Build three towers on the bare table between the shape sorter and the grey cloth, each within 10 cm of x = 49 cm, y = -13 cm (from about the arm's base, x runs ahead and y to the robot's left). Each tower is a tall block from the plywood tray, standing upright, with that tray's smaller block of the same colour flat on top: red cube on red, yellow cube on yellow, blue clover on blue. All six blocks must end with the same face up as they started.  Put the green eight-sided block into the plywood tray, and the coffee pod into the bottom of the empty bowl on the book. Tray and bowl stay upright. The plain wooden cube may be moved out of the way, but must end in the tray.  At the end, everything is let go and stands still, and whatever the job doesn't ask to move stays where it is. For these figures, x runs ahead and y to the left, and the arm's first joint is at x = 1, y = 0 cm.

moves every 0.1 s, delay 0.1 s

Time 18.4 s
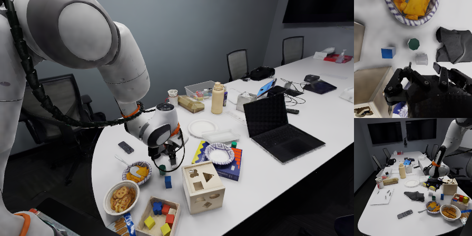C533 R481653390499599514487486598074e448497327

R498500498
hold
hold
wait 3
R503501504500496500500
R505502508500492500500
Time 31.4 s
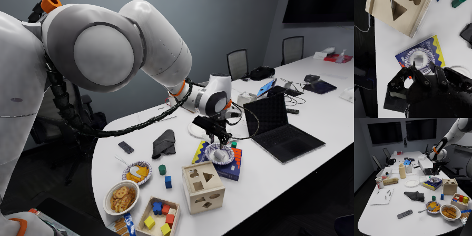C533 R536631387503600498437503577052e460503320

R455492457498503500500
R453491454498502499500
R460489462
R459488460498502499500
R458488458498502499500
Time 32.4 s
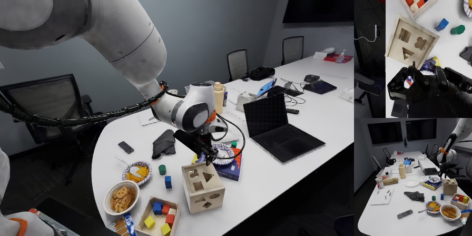C533 R517631364504600494440507580052e448488311

R461489464
R460489463498501498500
R458489462498501498500
R455489458498502498500
R461490465
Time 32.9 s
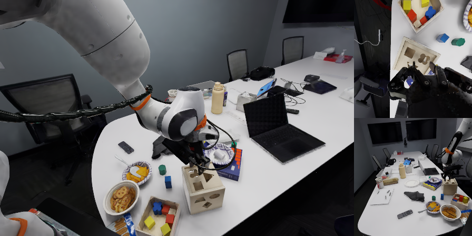C533 R507630352505600492442509581052e441482306

R460489464498501498500
R459489463498501497500
R456490459498502497500
R462490467
R460490465
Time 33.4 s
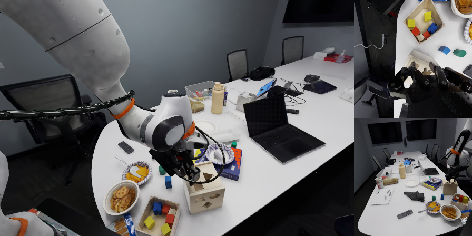C533 R498630341507599489444513582052e435477301

R459490464499501498500
R456491460499502498500
R462491468
R462496468500501498500
R462502466499501498500
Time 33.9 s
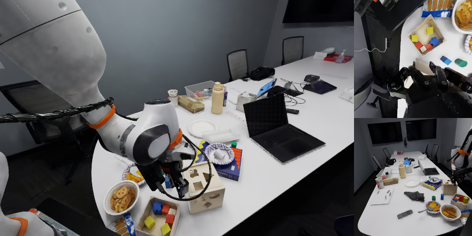C533 R488629330507599487445515582052e428474295

R459508462
R467506469
R470514472
R474520476501502499500
R475526477
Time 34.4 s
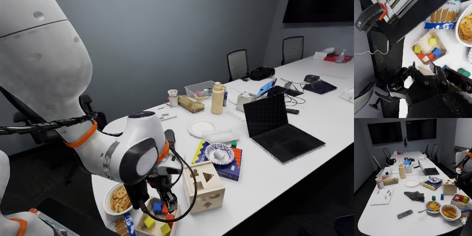C533 R480633320509598485445518582052e428473293

R479522483
R482523487
R487522491
R491521492
R493520494
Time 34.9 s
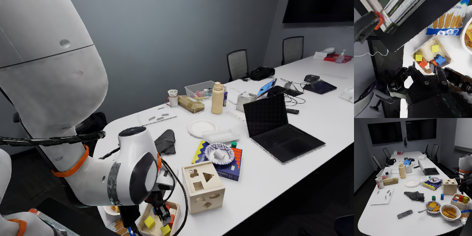C533 R475641314510598485446518583052e435476295

R494517496
R494512499
R495510500
R496509501
R496509501
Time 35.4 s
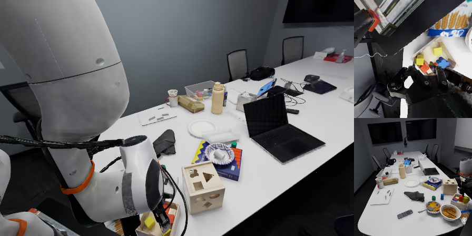C533 R474647312509598485447518583052e443480299

R496509500
R496508500
R495506501
R495503501
R495501502
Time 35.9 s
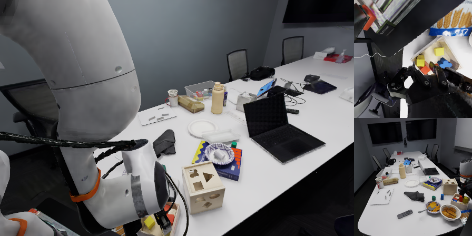C533 R475650311509598485447518583052e446483301

R495499502
R494498502
R494498501
R494498501
R495498500
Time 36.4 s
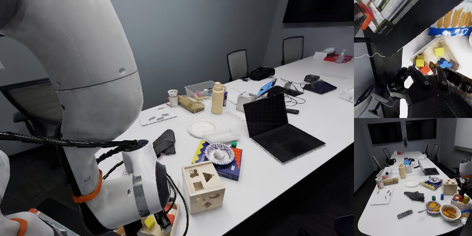C533 R474650312509598485447517583052e447483302

R496498500
R496498499
R497498499
R499498499
R500497500
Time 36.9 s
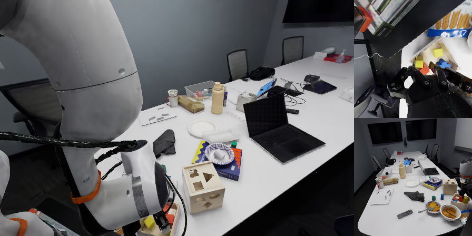C533 R473650312508599485447517583052e447483302

R501497500
R501497500
R501498500
hold
hold
hold
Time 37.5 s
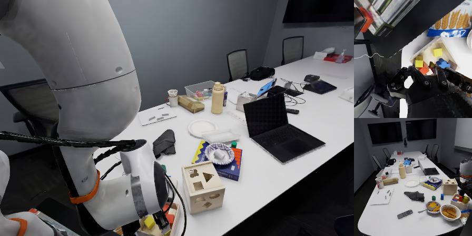C533 R473650312509599486447517583052e446483301

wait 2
R501505499
R502509499
R502510499
R504513500
R505516501
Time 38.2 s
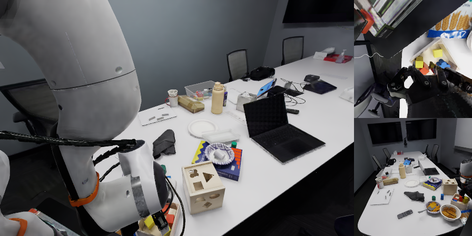C533 R473650311509599486447517583052e446483301

R505516502
R504514503
R504512504
R503510505
R502509505
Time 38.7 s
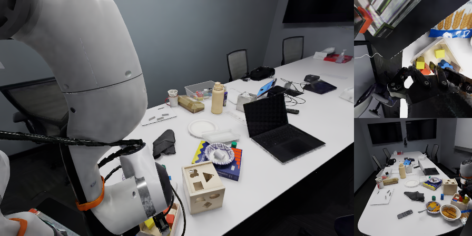C533 R473652310510598485447518583052e448485303

R502511505
R501513504
R500513503
R500512502
R500509502
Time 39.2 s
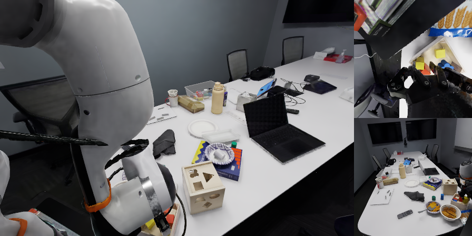C533 R473654311510598485447518583052e450487305

R501506501
R501504501
R501503500
R500502500501500500460
R500502500501500500460
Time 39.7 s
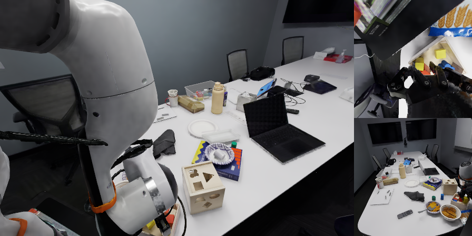C533 R473656312510598485447518583050e452488306

R500502500500500500460
R501502500500500500461
R500502500500500500469
R500502500500500500469
R500502500499500500469
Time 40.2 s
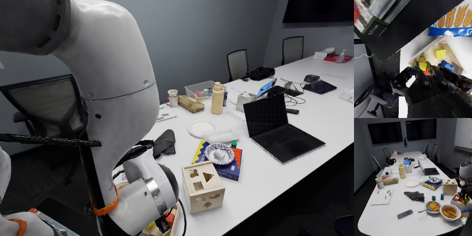C533 R473656312510599486447517583031e453488305

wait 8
R493498501
R486493502
R478482499498500502490
R470470496497500504490
R471454496496499507490
R476440496495499508490
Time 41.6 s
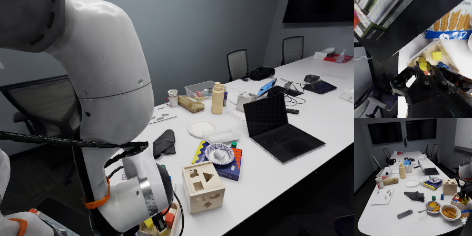C533 R470655313506599484447516583031e450486304

R482439494496498506490e411450453
R484441492496498506490e412456455
R484447491498498504490e420464460
R486455493499498502490
R489466497501498499490
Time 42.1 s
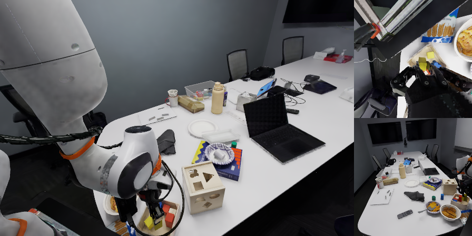C533 R468641315500598480446517583031e433476297

R492475501501498497490
R495482508503500495490
R498486513503501494490
R503488524504504493490
R507488534505505493490
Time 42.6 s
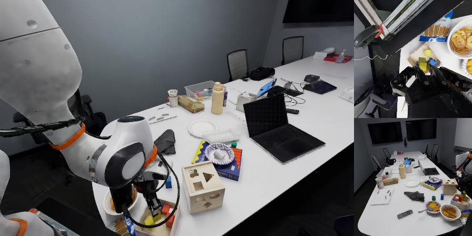C533 R467636318503598482446517583031e424472293

R510488537505505494490
R513489542504505496490
R513490545503506498490
R513492547502507500490
R509495534500506501490
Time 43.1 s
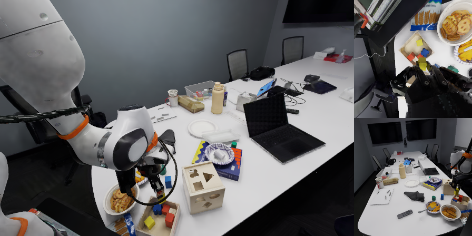C533 R471632333508599488452515586031e424473295

R509495534500506502490
R510495535500506502490
R512494540500507502490
R509495531499505501490
R509495533499506501490
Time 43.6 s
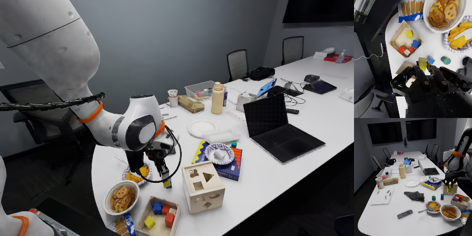C533 R475631348507599489457513590031e427475301

R510495535499506502490
R511494540500507502490
R509494532500506502490
R509494533500506502490
R510494535500507502490
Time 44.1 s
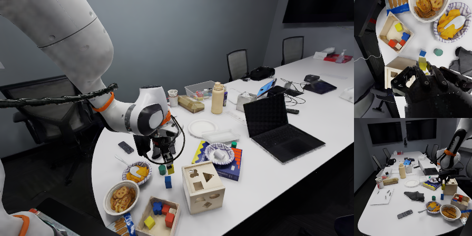C533 R479630362506599490463511592031e430477306

R512493540500507502490
R509494532499506502490
R509498534499506502490
R510501536499506502490
R512503541500507502490
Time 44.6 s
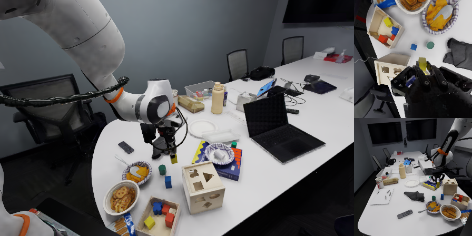C533 R483628376504600491468510594031e434481312

R509502532500506502490
R508512529499505502490
R507521526499504502490
R507527525499504501490
R506532522499503501490
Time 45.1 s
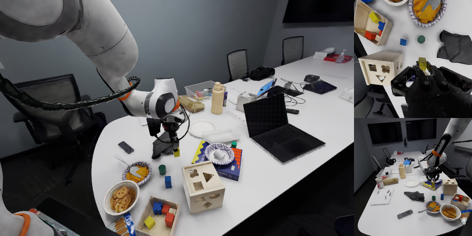C533 R485633388503600493473508596031e440487319

R507535518
R509535514
R510534512
R510523508
R509520505
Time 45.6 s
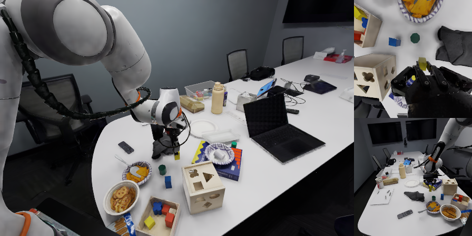C533 R485646395500600492475508597031e446497328

R509516503
R508514501500500497490
R508512500499500497490
R508510499499499497490
R507508499499499497490
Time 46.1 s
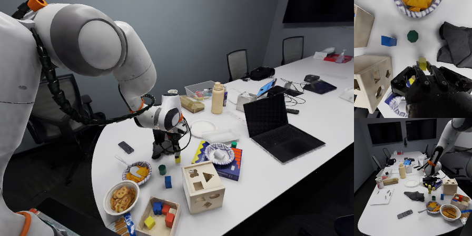C533 R485654396499600492475508597031e448502332

R507506499500499497490
R507503499500500497490
R507503498500500497490
R507504498500500497490
R507503497500499497490
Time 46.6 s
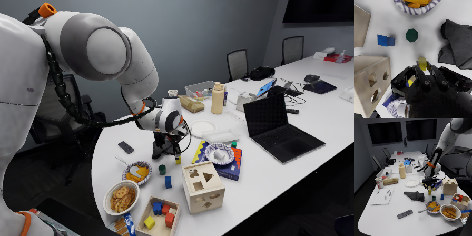C533 R486657397499600492475508597030e449505333

R507503497500499497490
R507503497500499497490
R506503497500499497490
R506503497499499497490
R506503497499499497490
R505503496
R504503496
R504503496
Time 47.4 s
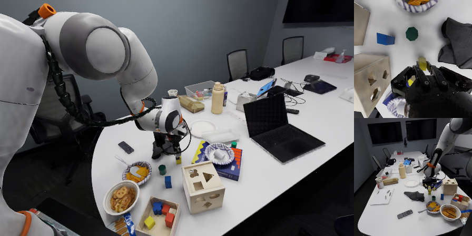C533 R486657397501600491475509596030e448505334

R503503496
R502503496
R501503497
R500502497
R500502497
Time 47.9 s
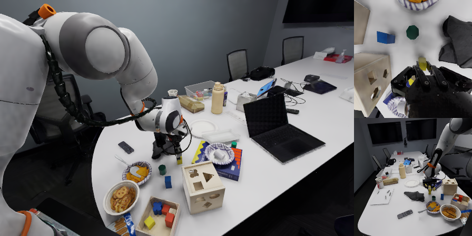C533 R487657397502600492475509596030e448505334

R500502497
R500502497
R499502497
R499502497
R499502497
R499502497
R499502497
R500502499
R500502500
R500502500500500500516
R500503500500500500516
R500502500500500500516
R500500502500500500509
R496486502
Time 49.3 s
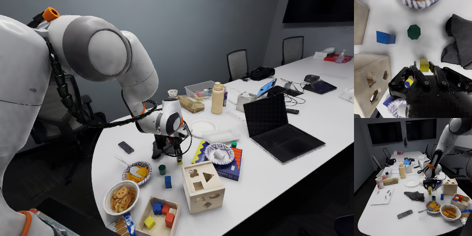C533 R488659395502600491475509596046e449506335

R492475499
R488455494
R485436490500501501500
R482439473500504501500
R480447456500506502500
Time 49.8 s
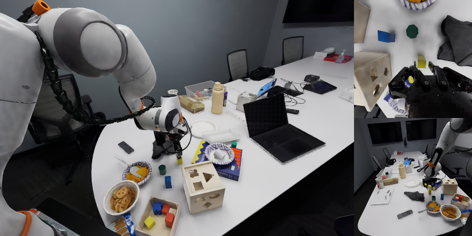C533 R488652397504600493475508596046e447502332

R479461442500508503500
R480473448500507504500
R480478449501507503500
R480480451503507503500
R480480448503508502500
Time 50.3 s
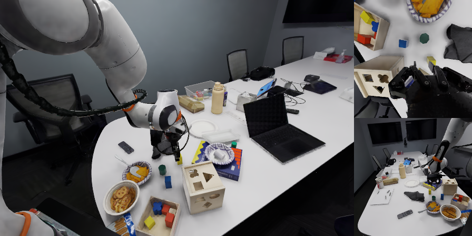C533 R486643383503600492482509598046e443491323

R483481455503507502500
R484480453503507502500
R484479452503507501500
R484479448504508501500
R485481455503506501500
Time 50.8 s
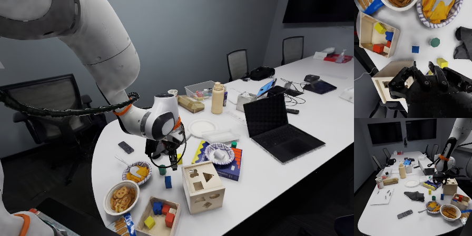C533 R484641368501600493491507599046e440485315

R485480453503506501500
R485480452503506501500
R485480448504506501500
R487481455503505500500
R487482453503505500500
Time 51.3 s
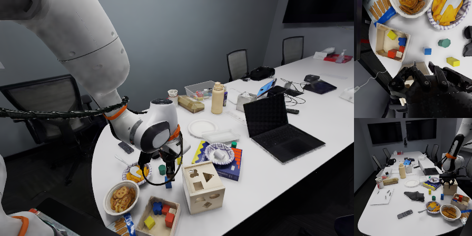C533 R482638353500600495500505600046e437480307

R486482452503505500500
R485483448503506500500
R487484455503504499500
R487492455503504499500
R487500456503503499500
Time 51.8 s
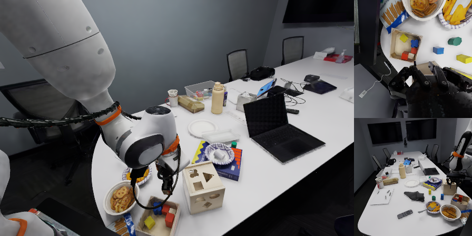C533 R481636337500600497508503600046e433476300

R486507453503504500500
R488507461502503500500
R490513468
R492517477
R493521481
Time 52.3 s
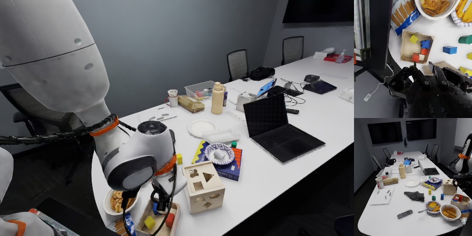C533 R479639325500600499513501599046e434476298

R494521483
R495518485
R496514488
R497510491
R499508493
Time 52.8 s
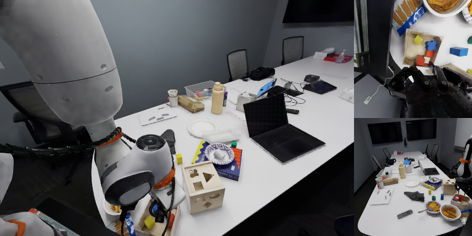C533 R478647320500600499514501599046e442480301

R500508495
R501508496
R501508496
R501506497
R501503497
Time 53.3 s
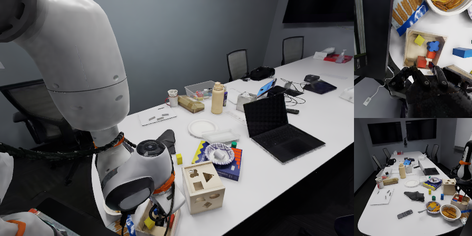C533 R477650320500600500514500599046e445483303

R501500497
R501498497
R500498497
R500497497
R500497498
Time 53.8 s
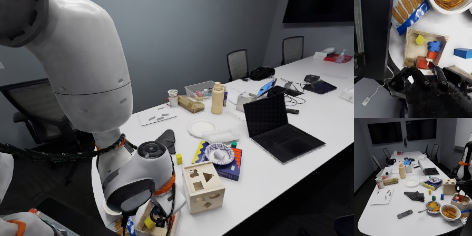C533 R477651319500600499513501599046e447484304

R499498498
R499498498
R499498499
R498498500
R498498501
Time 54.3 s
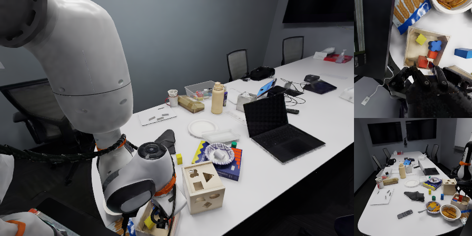C533 R478651319500600499512501599046e447484303

R498498501
R498498501
R499499502500504500500
R501501503500507500500
R503503505500512500500
R505506507500516500500
R505507507500516500500
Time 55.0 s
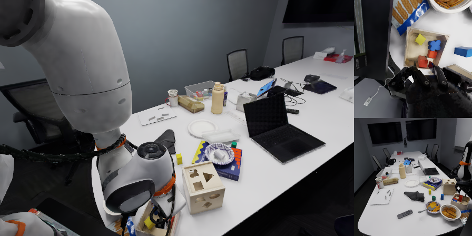C533 R478651319500600500517500599046e447484303

R506508508500514500500
R506508507500510500500
R505508506500507500500
R504509505500505500500
R503509504500505501500
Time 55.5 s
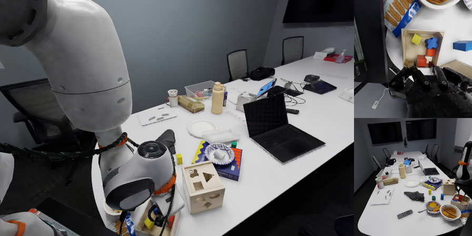C533 R479651320501600500527500596046e447484303

R503509504500504501500
R503509504499504501500
R503511503499503501500
R502513502
R501513502
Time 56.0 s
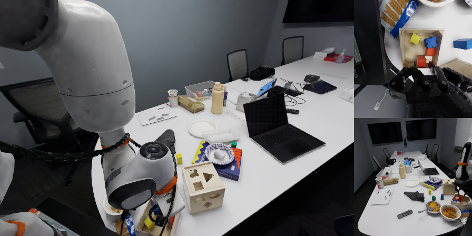C533 R479652320500600500530500595046e448485304

R500512501
R498511500
R498509500
R498506500
R499503500
